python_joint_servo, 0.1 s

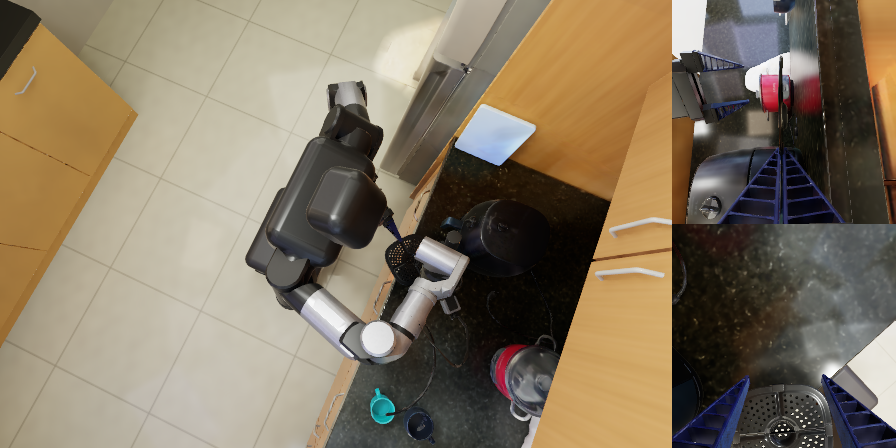R joints -113 -42 82 -99 -93 90 35, 389 -72 137, 26 -23 -94, -67 -74 0, 75. L joints 21 47 -52 -125 54 -33 -131, 248 58 55, 82 -58 -1, 0 0 -100, 5. Camera 129 -209 1353, -8 17 -98, 91 41 0
right.servo_j([-1.974, -0.740, 1.437, -1.727, -1.617, 1.573, 0.606])
right.gripper.move(0.075)
left.servo_j([0.365, 0.815, -0.916, -2.180, 0.944, -0.577, -2.292])
left.gripper.move(0.005)

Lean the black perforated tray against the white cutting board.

left.servo_j([0.369, 0.821, -0.915, -2.178, 0.933, -0.595, -2.290])
left.gripper.move(0.000)
